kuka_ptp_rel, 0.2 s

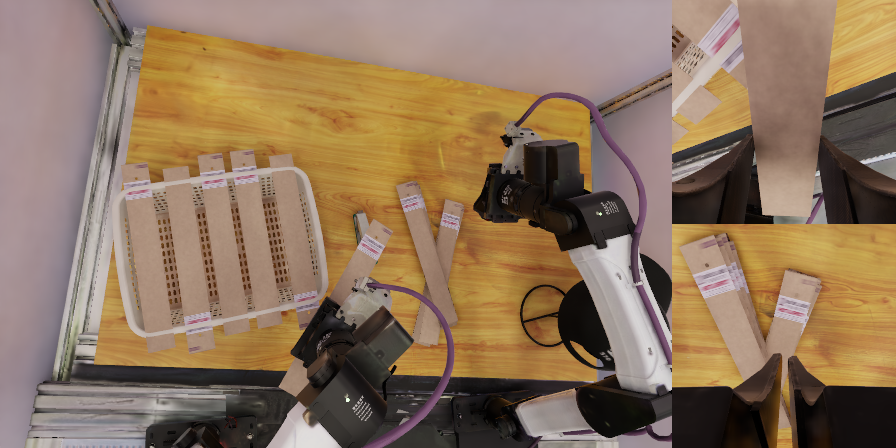R joints 12 114 107 -61 5 11, 431 -222 158, 39 -1 -92, 1 -100 1, 4. L joints -49 88 79 -70 -7 -16, 188 104 167, 21 -8 -98, -53 -84 -5, 43. Camera 302 198 827, 13 -19 -97, -2 -98 19

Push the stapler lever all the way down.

R: PTP_REL {A1 1.62, A2 -0.85, A3 -1.95, A4 0.67, A5 0.39, A6 1.25}
R: GRIP(4.3)
L: PTP_REL {A1 -4.66, A2 1.20, A3 0.97, A4 -1.13, A5 -1.51, A6 -8.51}
L: GRIP(0.5)
